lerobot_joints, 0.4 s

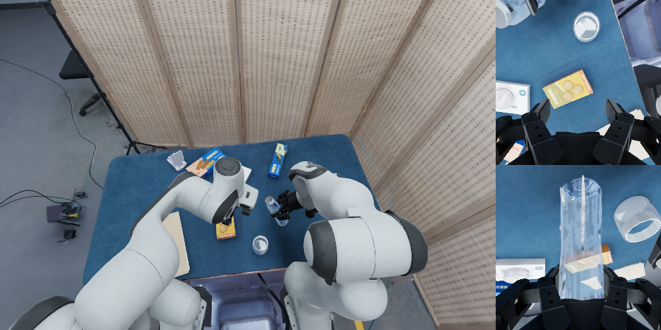R joints -15 -11 13 -162 65 128 6, 340 -139 142, 3 68 -73, -96 21 16, 43. L joints -23 -37 -15 -155 -8 120 33, 277 36 281, 3 2 -100, -94 34 -2, 68. Camera -106 -13 1163, 56 -2 -83, -4 -100 -1
{"right_j1.pos": -14.7, "right_j2.pos": -10.9, "right_j3.pos": 12.9, "right_j4.pos": -161.7, "right_j5.pos": 64.9, "right_j6.pos": 128.2, "right_j7.pos": 6.2, "right_grip.pos": 51, "left_j1.pos": -22.9, "left_j2.pos": -36.8, "left_j3.pos": -15.2, "left_j4.pos": -154.8, "left_j5.pos": -7.9, "left_j6.pos": 119.8, "left_j7.pos": 33.4, "left_grip.pos": 80}

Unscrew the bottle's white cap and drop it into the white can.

{"right_j1.pos": -18.1, "right_j2.pos": -6.0, "right_j3.pos": 5.3, "right_j4.pos": -163.5, "right_j5.pos": 69.0, "right_j6.pos": 114.8, "right_j7.pos": -16.0, "right_grip.pos": 4, "left_j1.pos": -25.0, "left_j2.pos": -22.3, "left_j3.pos": -20.7, "left_j4.pos": -145.3, "left_j5.pos": -9.3, "left_j6.pos": 123.8, "left_j7.pos": 30.6, "left_grip.pos": 80}
